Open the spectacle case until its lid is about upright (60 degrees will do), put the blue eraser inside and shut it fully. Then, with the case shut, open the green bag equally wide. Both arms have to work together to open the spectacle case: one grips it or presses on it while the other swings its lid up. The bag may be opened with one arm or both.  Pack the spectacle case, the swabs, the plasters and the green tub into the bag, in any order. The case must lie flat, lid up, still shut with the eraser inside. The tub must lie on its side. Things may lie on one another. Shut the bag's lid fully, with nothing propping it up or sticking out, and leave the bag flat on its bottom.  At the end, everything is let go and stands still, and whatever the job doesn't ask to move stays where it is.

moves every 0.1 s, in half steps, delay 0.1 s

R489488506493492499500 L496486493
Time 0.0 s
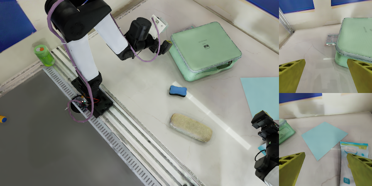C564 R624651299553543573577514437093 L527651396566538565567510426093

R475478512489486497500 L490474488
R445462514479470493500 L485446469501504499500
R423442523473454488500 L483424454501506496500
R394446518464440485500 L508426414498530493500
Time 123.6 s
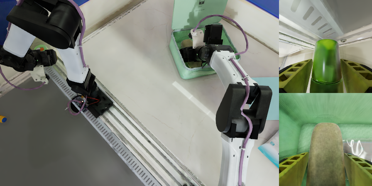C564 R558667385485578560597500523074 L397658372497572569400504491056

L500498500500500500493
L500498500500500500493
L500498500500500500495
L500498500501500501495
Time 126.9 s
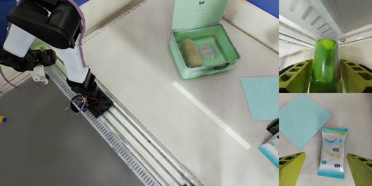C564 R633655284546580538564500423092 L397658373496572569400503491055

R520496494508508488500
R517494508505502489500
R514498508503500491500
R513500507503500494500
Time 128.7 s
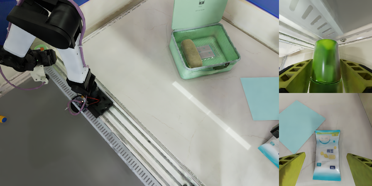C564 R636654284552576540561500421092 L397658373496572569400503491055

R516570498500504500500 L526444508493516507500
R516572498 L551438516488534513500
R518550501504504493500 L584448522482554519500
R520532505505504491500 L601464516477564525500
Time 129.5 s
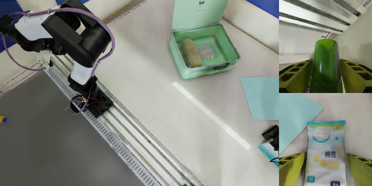C564 R638669284553575539560499420092 L422644381516577561411484543055

R498508493 L579486495487576534500
R498508493 L576486495490578534500
R498508493499502501495 L572486494494578536500
R497508494497500503495 L569486497497578535500
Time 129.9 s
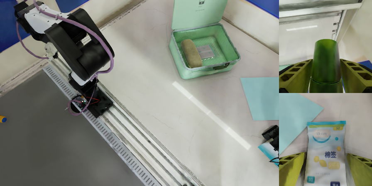C564 R638669284554575539560499420091 L438642383529581551440474576055

R497508494497500503493 L566486494499578535500
R496508493497500503493 L562484496502578535500
R496508493497500503493 L559484496507578534500
R494508494497500503493 L558484497509578534500
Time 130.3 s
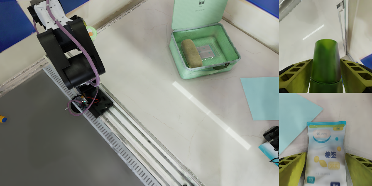C564 R639669284554575539560499420085 L452640384538584539480466592055

R494508494497500503495 L555484497511578532500
R494508494497500503495 L555482497515578531500
R496508496497500503506 L555484500516578529500
R496508496 L555486500519578529500
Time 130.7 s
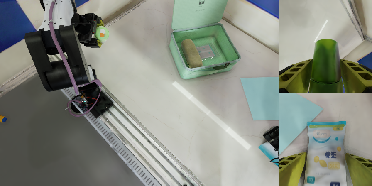C564 R639669284554575539560499420085 L466638383545585529523458588055

R496508496 L555488503521578528500
R496508496 L555488506522576526500
R496506496 L558488508525576526500
R496506496 L561488511529576525500
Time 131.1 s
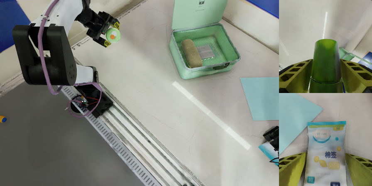C564 R639669284554575539560499420085 L479636380548586516560454565055

R496506496 L561486514533576523500
R496506496 L564486520537576522500
R496506496 L570484525543576519500
R496506496 L576484531546576516500
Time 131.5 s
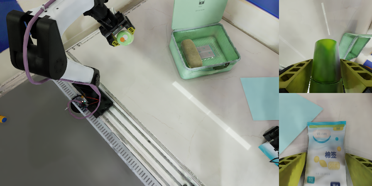C564 R639669284554575539560499420085 L492635377548587505583452529055

R496506496 L583482535548574513500
R496506496 L591482537551574510500
R496506496 L601482538555574509500
R496506496 L607482541558574506500
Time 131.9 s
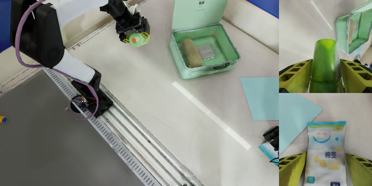C564 R639669284554575539560499420085 L506633375547588500587453486055

R496506496 L620484545561572503500
R496506496 L630486549564570500500
R496506496 L648488553566568497500
R496508496 L664490557568566493500
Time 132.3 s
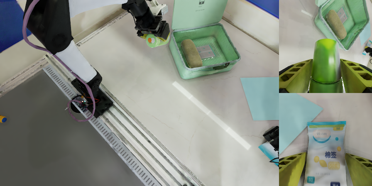C564 R639669284554575539560499420085 L525633374548588499573460444055

R496506496 L677492566569560488500
R496506496 L684496573568554484500
R496506496 L690500579567546481500
R496506496 L692502580566540477500
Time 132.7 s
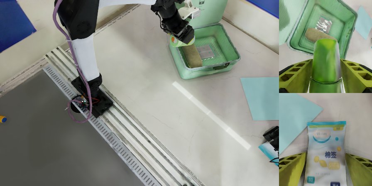C564 R639669284554575539560499420085 L554636377553585503545474414055

R496506496 L684502579563534474500
R496506496 L676498579560528474500
R496506496 L650494574555520475500
R496506496 L628490569549514475500
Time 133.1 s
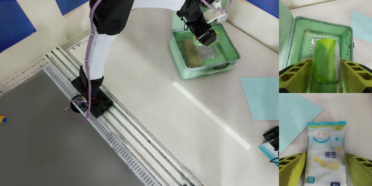C564 R639669284554575539560499420085 L577640383562578508528488405055

R496508496 L585488556538506481500
R496506496 L556484551531500485500
R496506496 L538482544524498489500
R496506496 L534482540521496490500
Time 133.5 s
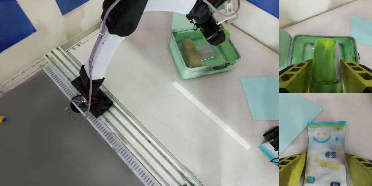C564 R639669284554575539560499420085 L582640384565576510524493403055

R496506496 L532484539520496491500
R496506496 L528490537518494492500
R496506496 L523492533515494493500
R496506496 L516494524511496494500
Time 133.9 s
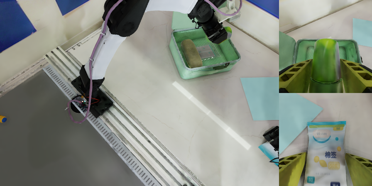C564 R639669284554575539560499420085 L584639387566573515524498403055

R496508496 L510494515507498496500
R496506496 L507494507
R496506496 L503496503
R496506496
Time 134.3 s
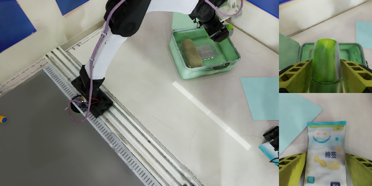C564 R639669284554575539560499420085 L586639389568571518525501403055

R496506496
R496506496
R496506496
R496506496
R496506496
R496506496
R496506496
R496508496 L500524503
R496506496 L503546506
R496506496 L503584506
R496506496 L497620500
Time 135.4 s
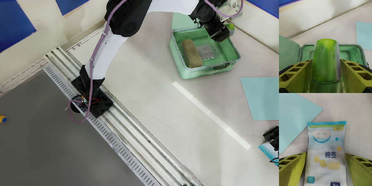C564 R639669284554575539560499420085 L588641390569570519525501403055

R496506496 L493630496
R496506496 L496616496
R496506496 L501578499
R496508496 L504550501503500494500
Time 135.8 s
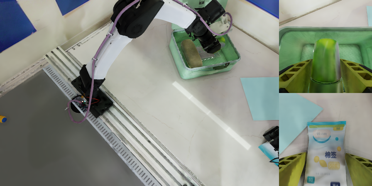C564 R639669284554575539560499420085 L586661389566574517525500403055

R496506496 L503528503503500494500
R496506496 L499520501
R496486496 L493518499
R496466496 L490520496
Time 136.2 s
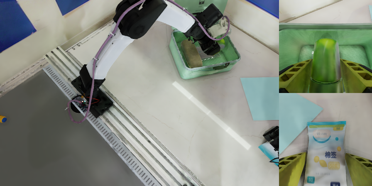C564 R639669284554575539560499420085 L588661390569570518525501403055

R486428506497496503500 L489524495497500503515
R478390518499490501500 L489520495496500504515
R461370567503472497500 L493514496497500503510
R452354617511456491500 L493512496
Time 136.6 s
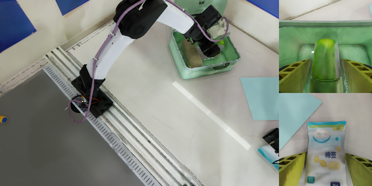C564 R634664282547581535561498421085 L587662390569570518525501403070

R442366663512444490500 L494490494
R436384674514442491500 L496466496
R437400680514442494500 L496424496
R435418681514444497500 L497382497
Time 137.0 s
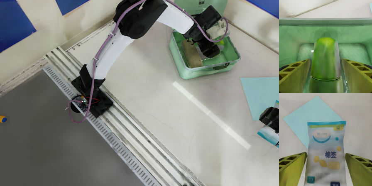C564 R625650305539580546580496440085 L586664389567572518525501403070

R428430683514446500500 L479340491499504501500
R424430684517446500500 L456312483497508500500
R416430685518446498500 L406314468493514504500
R410432682520448500500 L370332462487520507500
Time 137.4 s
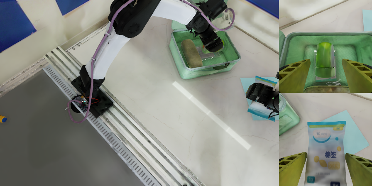C564 R615649329525581552592497461085 L583645388566573516523500403070

R397436678518448501500 L339362460483522509500
R390440674518450501500 L318396454478522512500
R377446664520450502500 L312422454473522511495
R368450656518450504500 L314428455473520505495
